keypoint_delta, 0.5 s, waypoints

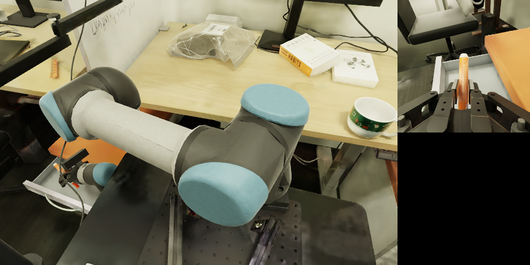R -515 819 591, -79 49 37, 49 13 86, 15. Camera 1053, 0 71 71, 100 0 0

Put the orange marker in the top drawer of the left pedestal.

R472506513530534514517528487
